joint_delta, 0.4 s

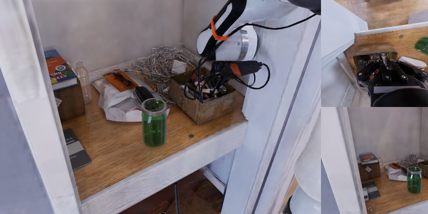R joints -1 12 -21 -134 12 154 -20, 519 -208 147, 16 -3 -99, 18 98 0, 16. Camera -81 509 756, 64 -48 -60, -60 -80 0

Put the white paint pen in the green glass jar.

R520496481631421255587484
